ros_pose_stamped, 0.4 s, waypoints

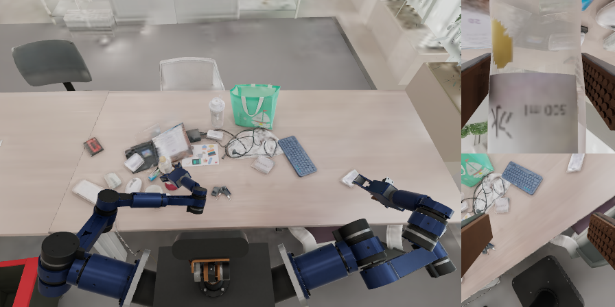R 236 -510 517, 56 -1 -83, -53 -77 -35, 75. L 568 257 139, 65 58 -49, -67 74 -3, 61. Camera -174 -27 1368, 56 -3 -83, -4 -100 1
right_pose: {position: {x: 0.2361, y: -0.5100, z: 0.5167}, orientation: {x: -0.898, y: 0.327, z: -0.280, w: 0.094}}
right_gripper: {position: 0.0754}
left_pose: {position: {x: 0.5681, y: 0.2569, z: 0.1394}, orientation: {x: -0.318, y: 0.804, z: 0.171, w: 0.473}}
left_gripper: {position: 0.0609}

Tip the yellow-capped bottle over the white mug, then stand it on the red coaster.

left_pose: {position: {x: 0.5656, y: 0.2581, z: 0.1208}, orientation: {x: -0.315, y: 0.807, z: 0.171, w: 0.469}}
left_gripper: {position: 0.0502}
